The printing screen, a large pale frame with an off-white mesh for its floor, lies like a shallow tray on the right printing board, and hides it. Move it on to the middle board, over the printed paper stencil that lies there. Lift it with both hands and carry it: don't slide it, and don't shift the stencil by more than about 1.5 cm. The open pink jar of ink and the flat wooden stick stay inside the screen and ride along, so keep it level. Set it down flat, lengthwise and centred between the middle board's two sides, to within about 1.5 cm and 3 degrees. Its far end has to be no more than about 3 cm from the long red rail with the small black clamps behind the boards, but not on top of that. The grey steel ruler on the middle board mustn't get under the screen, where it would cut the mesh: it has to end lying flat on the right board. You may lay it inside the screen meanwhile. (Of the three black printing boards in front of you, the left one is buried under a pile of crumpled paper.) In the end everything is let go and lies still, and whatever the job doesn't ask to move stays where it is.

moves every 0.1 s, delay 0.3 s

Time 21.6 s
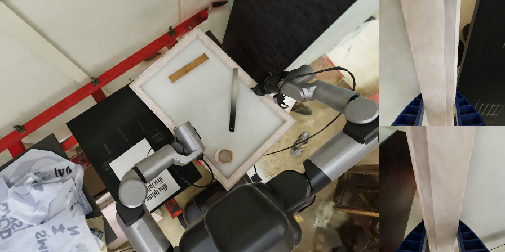C582 R582764338477594524428500431033e627655274 L493763274486598514427500431033e459672221

R498494505 L499496502
R498496504 L499497502
R499497503
R499498502
R499498502
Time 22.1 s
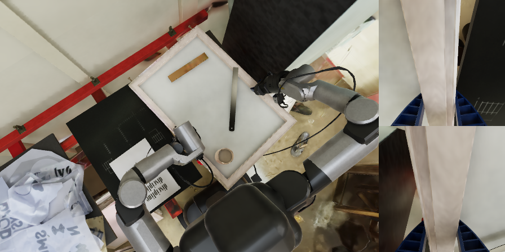C582 R582763338477594524428500431033e627655274 L493762275486598515427500431033e459672221

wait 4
R495499497 L495499497
R491498494 L489498495
R492498495 L491499495
R493499494 L492500495
